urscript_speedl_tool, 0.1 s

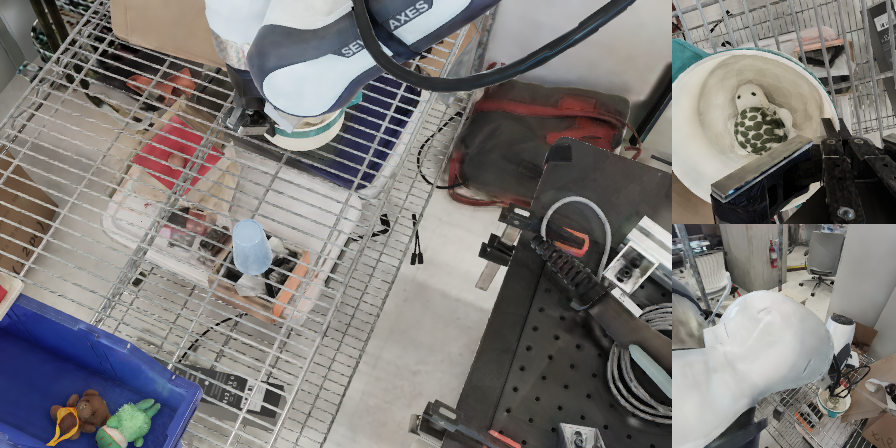R -85 782 546, 2 100 4, -61 4 -79, 4. Camera 848, 0 89 46, 100 0 0

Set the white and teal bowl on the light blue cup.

speedl(in_tool([0.084, 0.208, -0.147, 0.00, 0.00, 0.00]), a=5)
rq_move(255)
